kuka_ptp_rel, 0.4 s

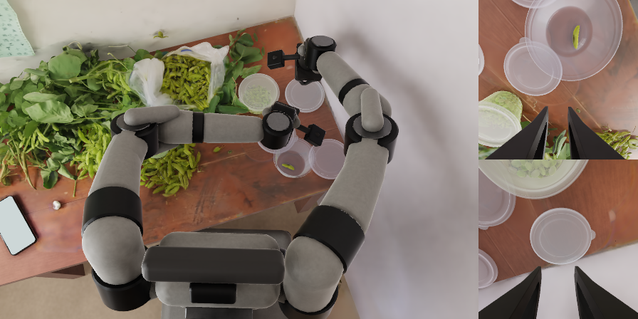R joints -70 24 -81 -54 8 19 -61, 547 -204 123, 1 -1 -100, 100 -1 1, 33. L joints -58 2 -79 -98 -21 67 -75, 364 -128 140, 1 0 -100, -94 34 -1, 20. Camera -27 -28 1186, 29 0 -96, 3 -100 1

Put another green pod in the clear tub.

R: GRIP(33.8)
L: PTP_REL {A1 -0.80, A2 3.50, A3 1.39, A4 -1.34, A5 0.28, A6 -1.42, A7 -0.02}
L: GRIP(21.4)
